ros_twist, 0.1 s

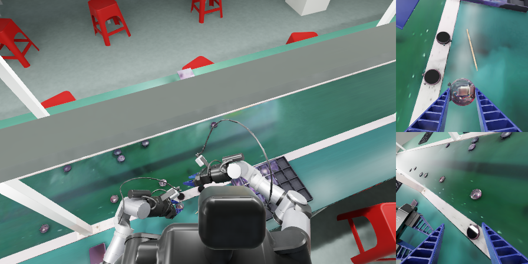R 395 101 147, 10 86 -49, 73 -40 -56, 61. L 278 142 101, 26 -62 -74, -86 -50 12, 41. Camera -83 49 1292, 56 0 -83, -1 -100 0

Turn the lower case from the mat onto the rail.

right_twist: {linear: {x: 0.028, y: -0.027, z: 0.067}, angular: {x: 0.39, y: 0.57, z: -0.24}}
right_gripper: {position: 0.062}
left_twist: {linear: {x: 0.119, y: 0.012, z: 0.074}, angular: {x: -0.62, y: 0.01, z: 0.33}}
left_gripper: {position: 0.030}
